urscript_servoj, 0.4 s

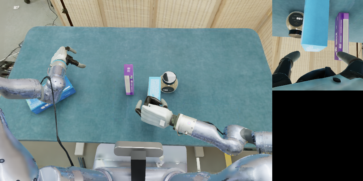R joints 25 -82 19 -113 63 -31 88, 304 -44 181, 82 1 -58, -6 100 -7, 74, tips 3 87 124, -9 149 136, -17 81 89, -32 82 77, -48 76 69. L joints -51 -77 -21 -84 1 55 14, 533 302 130, 46 -68 -57, 80 60 -6, 90, tips 15 75 134, 26 155 141, 39 79 103, 47 79 80, 66 76 77. Camera 7 -4 849, 46 3 -89, 4 -100 -1
servoj([0.4373, -1.4392, 0.3276, -1.9716, 1.0943, -0.5408, 1.5390]) # right
rq_move(73) # right
set_thumb([0.003, 0.087, 0.124]) # right
set_index([-0.009, 0.149, 0.136]) # right
set_middle([-0.017, 0.081, 0.089]) # right
set_ring([-0.032, 0.082, 0.077]) # right
set_little([-0.048, 0.076, 0.069]) # right
servoj([-0.8816, -1.3438, -0.3604, -1.4613, 0.0091, 0.9560, 0.2503]) # left
rq_move(32) # left
set_thumb([0.015, 0.075, 0.134]) # left
set_index([0.026, 0.155, 0.141]) # left
set_middle([0.039, 0.079, 0.103]) # left
set_ring([0.047, 0.079, 0.080]) # left
set_little([0.066, 0.076, 0.077]) # left

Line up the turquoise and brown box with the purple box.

servoj([0.5503, -1.3877, 0.3669, -1.9437, 1.1825, -0.5258, 1.7280]) # right
rq_move(53) # right
rq_move(19) # left
set_thumb([0.015, 0.075, 0.133]) # left
set_index([0.027, 0.154, 0.141]) # left
